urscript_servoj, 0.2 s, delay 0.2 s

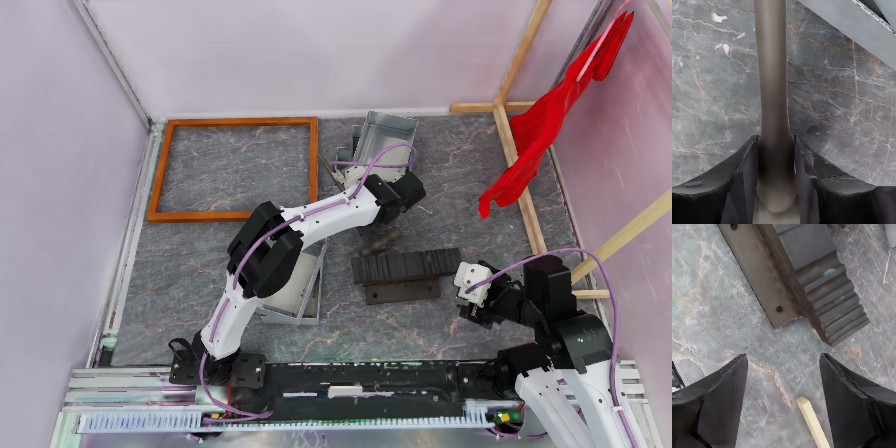R joints 17 25 36 -54 -29 -48, 141 -198 170, 46 66 -60, 89 -34 32, 55. L joints -50 124 101 -58 -32 -83, 334 -6 76, 49 23 -84, 55 -83 10, 26. Camera -165 30 998, 48 4 -88, 5 -100 -2
servoj([0.2923, 0.4369, 0.6258, -0.9383, -0.5135, -0.8379]) # right
rq_move(94) # right
servoj([-0.8808, 2.1683, 1.7646, -1.0079, -0.5582, -1.4483]) # left
rq_move(180) # left

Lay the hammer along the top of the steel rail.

servoj([-0.8701, 1.9106, 1.7875, -1.0303, -0.6021, -1.4681]) # left
rq_move(255) # left
